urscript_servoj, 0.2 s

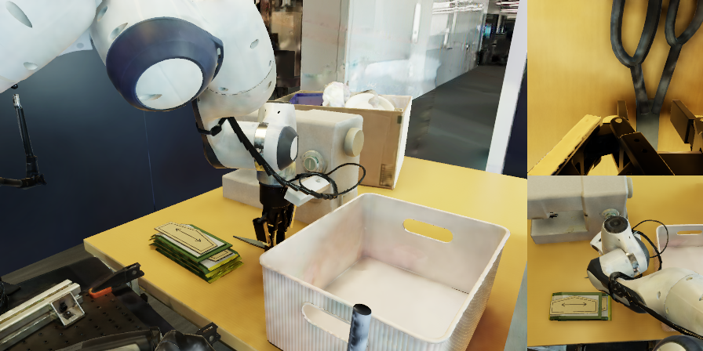R joints -34 61 44 -95 -55 132 -68, 654 47 14, -1 0 -100, -98 -22 1, 45. Camera 73 -566 493, 63 70 -33, 75 -66 0
servoj([-0.6018, 1.0627, 0.7678, -1.6620, -0.9599, 2.3036, -1.1955])
rq_move(125)

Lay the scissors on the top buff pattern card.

servoj([-0.6018, 1.0627, 0.7678, -1.6620, -0.9590, 2.3036, -1.1955])
rq_move(241)
